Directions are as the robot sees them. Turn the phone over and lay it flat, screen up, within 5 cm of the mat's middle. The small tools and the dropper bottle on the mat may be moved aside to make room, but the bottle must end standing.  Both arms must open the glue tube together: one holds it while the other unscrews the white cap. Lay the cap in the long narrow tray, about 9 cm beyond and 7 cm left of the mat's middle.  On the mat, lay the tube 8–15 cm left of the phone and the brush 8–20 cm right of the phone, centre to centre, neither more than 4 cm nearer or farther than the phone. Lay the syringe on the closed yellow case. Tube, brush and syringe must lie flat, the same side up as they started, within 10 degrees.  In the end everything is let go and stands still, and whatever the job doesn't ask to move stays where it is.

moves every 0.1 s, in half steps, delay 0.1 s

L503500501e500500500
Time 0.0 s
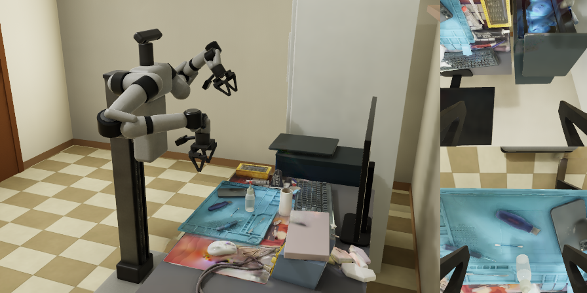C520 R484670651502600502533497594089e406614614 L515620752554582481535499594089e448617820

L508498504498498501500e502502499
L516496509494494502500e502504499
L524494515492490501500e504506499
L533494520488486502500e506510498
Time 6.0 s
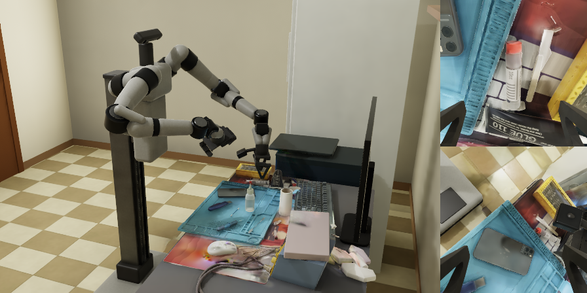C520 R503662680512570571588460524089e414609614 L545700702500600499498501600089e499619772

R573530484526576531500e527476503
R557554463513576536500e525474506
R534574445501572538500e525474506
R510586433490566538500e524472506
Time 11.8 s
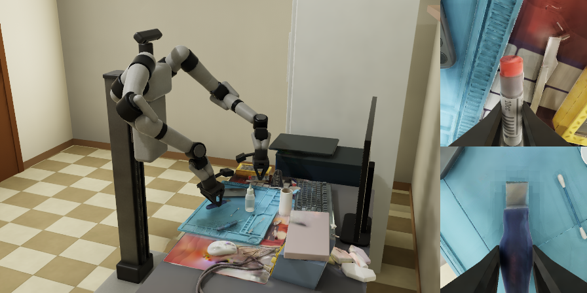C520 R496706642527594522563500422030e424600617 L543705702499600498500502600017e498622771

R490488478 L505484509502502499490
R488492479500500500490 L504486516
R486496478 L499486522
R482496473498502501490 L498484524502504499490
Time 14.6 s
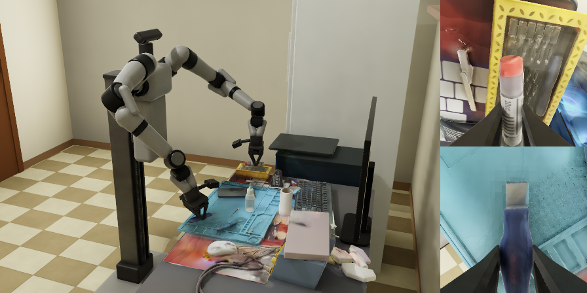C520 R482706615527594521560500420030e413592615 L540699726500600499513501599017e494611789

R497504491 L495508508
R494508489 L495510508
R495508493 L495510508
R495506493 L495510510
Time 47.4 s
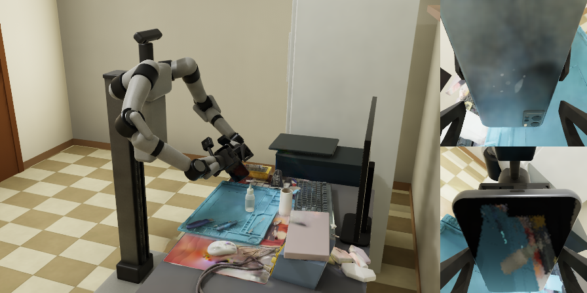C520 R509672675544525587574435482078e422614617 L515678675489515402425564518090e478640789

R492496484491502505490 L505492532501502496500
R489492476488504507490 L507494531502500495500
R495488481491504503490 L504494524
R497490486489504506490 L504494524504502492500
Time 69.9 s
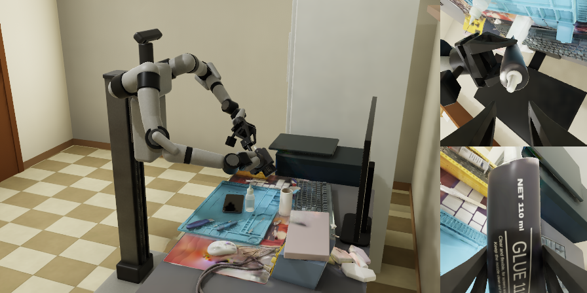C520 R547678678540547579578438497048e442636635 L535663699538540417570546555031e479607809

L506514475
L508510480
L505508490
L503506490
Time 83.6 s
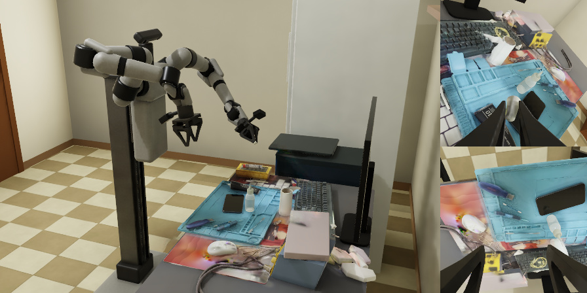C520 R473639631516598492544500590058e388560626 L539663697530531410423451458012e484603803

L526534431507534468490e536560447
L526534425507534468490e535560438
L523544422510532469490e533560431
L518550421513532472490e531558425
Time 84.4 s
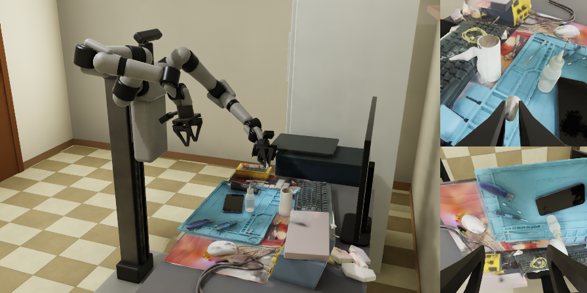C520 R473639631516598492544500590058e388560626 L549682670503542409400494494012e495623776

L498558435519522489490e508530416
L494556441521520493490e505524420
L486556450519518495490e501518425
L483548457518514498490e498514435
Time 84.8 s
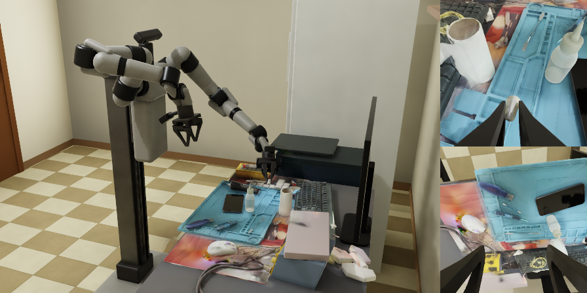C520 R473639631516598492544500590058e388560626 L548694659493555417400502509012e497627760

L481542466517512500490e497510444
L484534474513510502490e496506455
L487526481509506501490e496504465
L492516490506502500490e498504482
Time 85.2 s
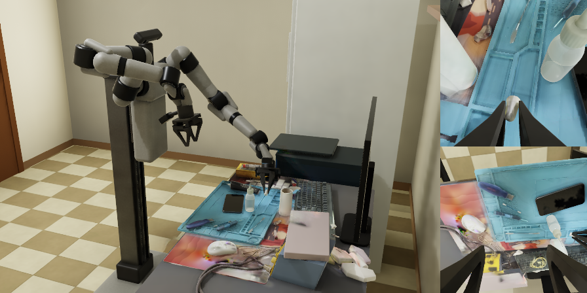C520 R473639631516598492544500590058e388560626 L545700653487563423402501517012e497629751

L497508497e497502492
L501506502
L501506504
L501506504
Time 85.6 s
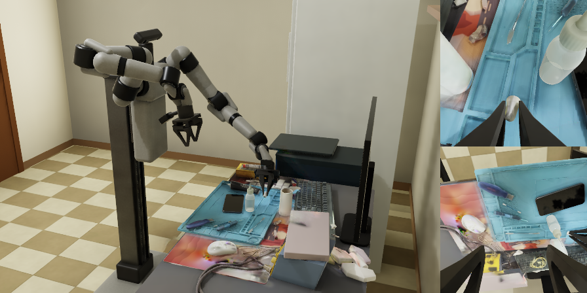C520 R473639631516598492544500590058e388560626 L544701652487564424402501518012e497629749

L501504504
L501504504
L501504502
hold
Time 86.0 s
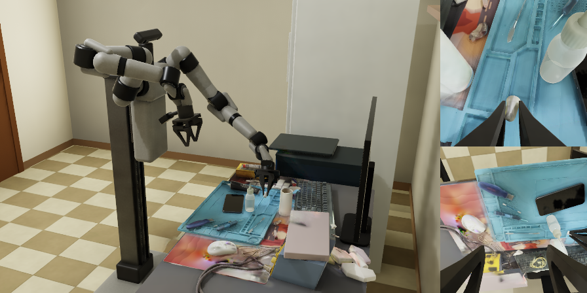C520 R473639631516598492544500590058e388560626 L545701653487564424402501517012e497629749

hold
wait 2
L496512495
L492522490
L490516489
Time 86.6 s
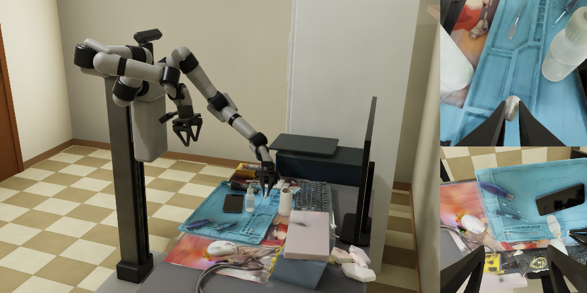C520 R473639631516598492544500590058e388560626 L545704653488565425401500517012e496630748

L489510487498504501490
L496508489
L496510489
L492508490
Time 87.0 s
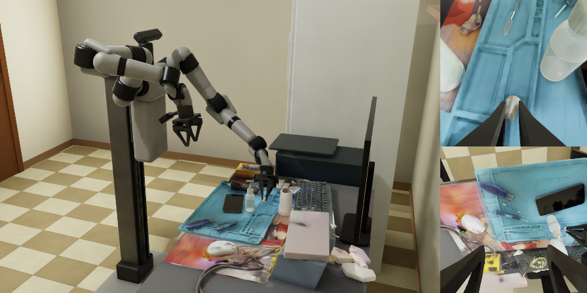C520 R473639631516598492544500590058e388560626 L543707651486565425402500518012e495631745

L495506493
L499508496
L499510496
L496510495
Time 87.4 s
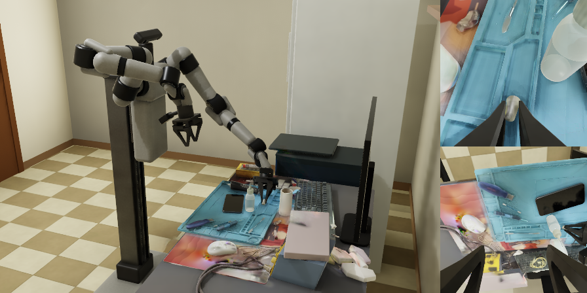C520 R473639631516598492544500590058e388560626 L543709651486565425402500518012e495631743

L496510495
L494508496
L493508498
L496508499
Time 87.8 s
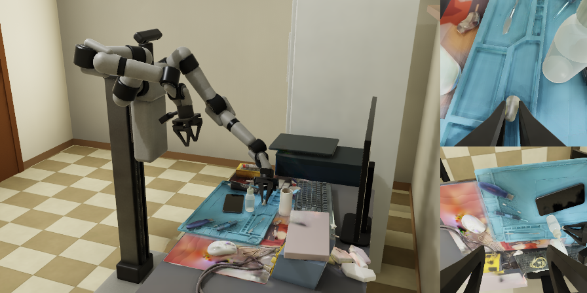C520 R473639631516598492544500590058e388560626 L544709650486564425402500518012e495631741

L496506499
L496506499
L496506499
L496506499
L496506499
L496506499500500500514
L496506499500500500511
L496506499500500500509
L499504498
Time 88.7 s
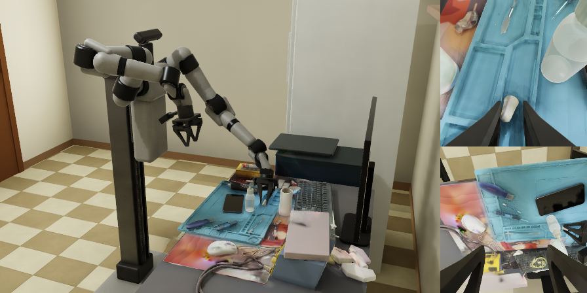C520 R473639631516598492544500590058e388560626 L543709650485564425402499519021e495631741

L499504498
L496506499
L498486507
L503464514
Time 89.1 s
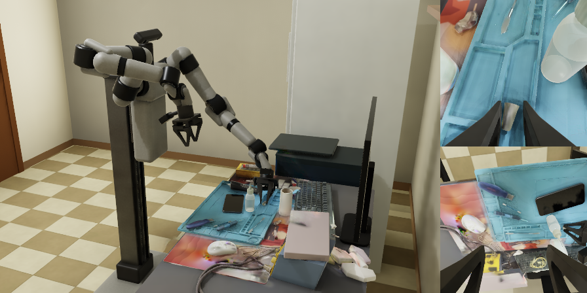C520 R473639631516598492544500590058e388560626 L542708650484564424402498519021e495630744

L517448530506496494500
L538440546513490489500
L546434551519490487500
L542438553521490488500
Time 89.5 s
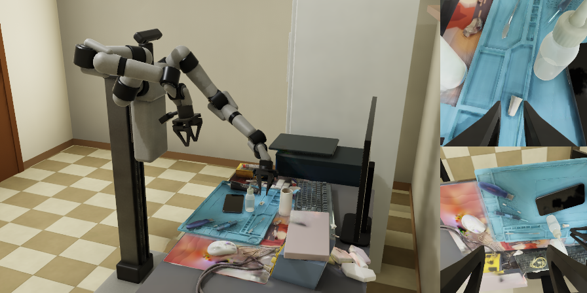C520 R473639631516598492544500590058e388560626 L544698656488570429401500516021e498625753

L547436555523490487500
L547434555523490487500
L532456535514492491500
L515480512504496494500
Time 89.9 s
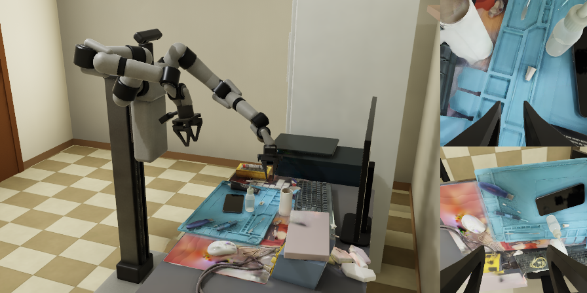C520 R473639631516598492544500590059e388560626 L552686665497579439401504510021e501617759

hold
L499504503
L501502502
hold
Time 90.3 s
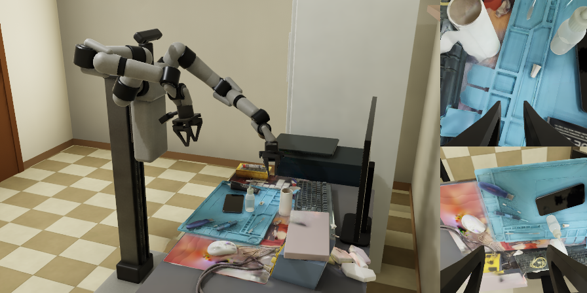C520 R473639631516598492544500590059e388560626 L552686665498580440401505510021e502615759

hold
hold
hold
hold
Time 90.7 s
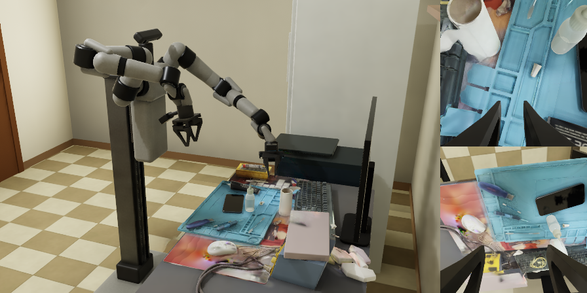C520 R473639631516598492544500590059e388560626 L552687665498580440401505510021e502615759

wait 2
L514512514508498497500e500498494
L549544553531490491500e502496476
L590574608557478482500e504490452
L604566641572472476500e503484437
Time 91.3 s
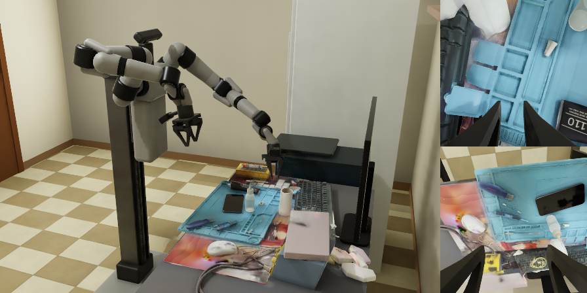C520 R473639631516598492544500590059e388560626 L562697678508591459401510502021e502614755

L600532647573470474500e501480432
L577500625560474478500e499480437
L543486574538484486500e498486458
L516488520515496495500e499494479
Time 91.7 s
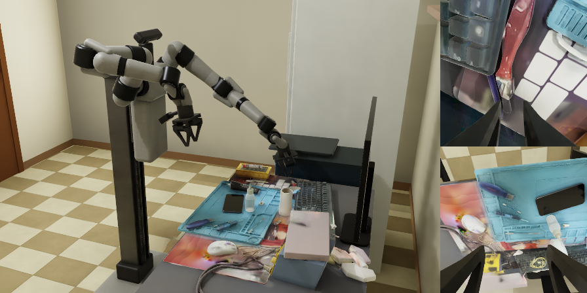C520 R473639631516598492544500590059e388560626 L578701707527596505404528491021e502612746

L500494494
L497496492
L501496496
L500496494
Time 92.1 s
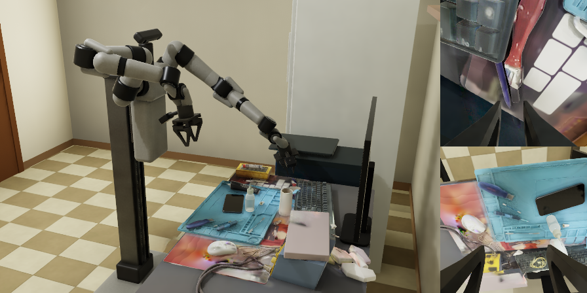C520 R473639631516598492544500590059e388560626 L578701706528596506404528492021e502612745

L500496494
L501498496
hold
hold
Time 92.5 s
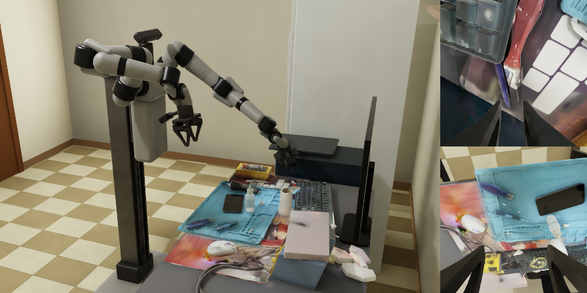C520 R473639631516598492544500590059e388560626 L578701706527596506404527492021e502611744

hold
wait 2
L502504499500500500508
L502508499500500500508
L499512498498500501505
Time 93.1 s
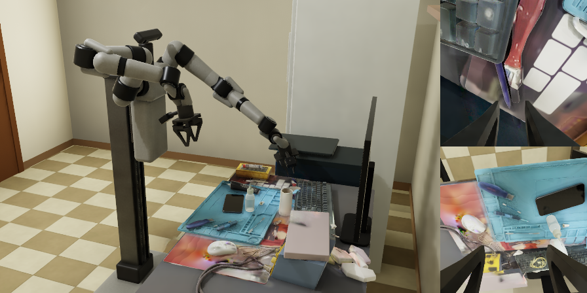C520 R473639631516598492544500590059e388560626 L579701706528596506404528492028e502612743

L499514498
L500518500
L498520501
L497518497
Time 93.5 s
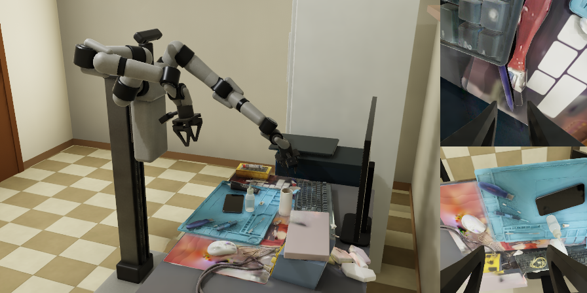C520 R473639631516598492544500590059e388560626 L579702706528596506404528492029e501612742

L499516496
L499516498
L498518501
L497518499
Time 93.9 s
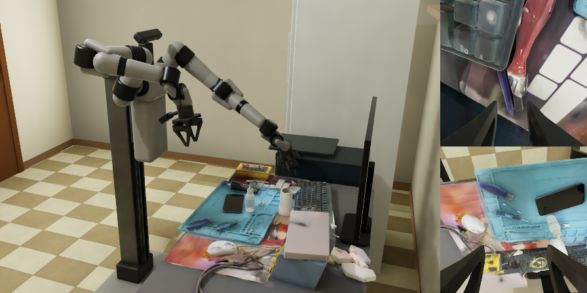C520 R473639631516598492544500590059e388560626 L580704706528596505404528493029e501613739

L497518499
L495514498
L495516498
L498516501
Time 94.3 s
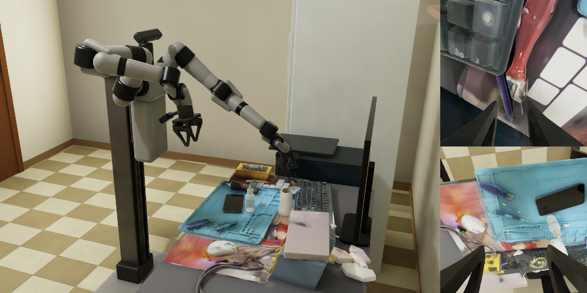C520 R473639631516598492544500590059e388560626 L581706706528596505404529493029e500614737

L496518501
L495520498
L495520498
L493520498
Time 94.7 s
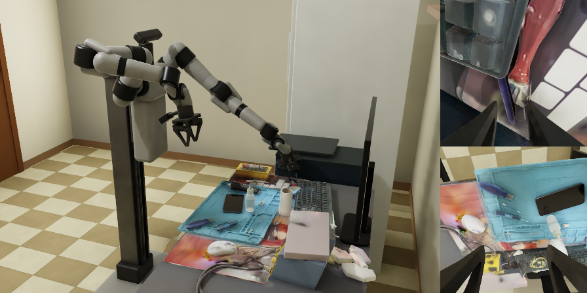C520 R473639631516598492544500590059e388560626 L582708706528596505405529493029e500615735

L494520500
L496516499
L495514498
L495512493
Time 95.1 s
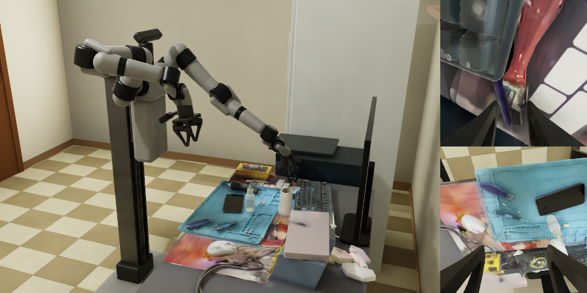C520 R473639631516598492544500590059e388560626 L581711707527596506404528492029e500618735

L497510492
L495510493
L494512494
L495510493
